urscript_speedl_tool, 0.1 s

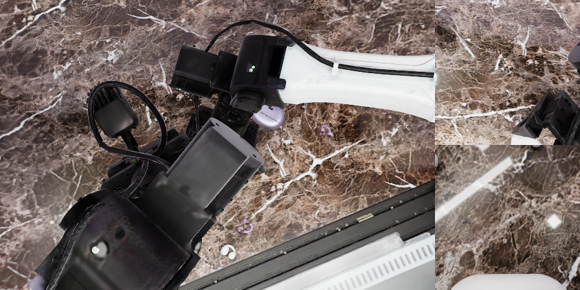R -15 673 94, -29 80 -52, -94 -13 32, 68. L -80 488 85, -20 82 53, 85 -12 51, 40. Camera 753, 0 98 19, 100 0 0

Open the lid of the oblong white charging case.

speedl(in_tool([0.033, 0.047, -0.047, -0.31, 0.42, -0.14]), a=5) # right
rq_move(83) # right
speedl(in_tool([0.004, 0.000, 0.000, 0.00, 0.00, 0.00]), a=5) # left
rq_move(146) # left
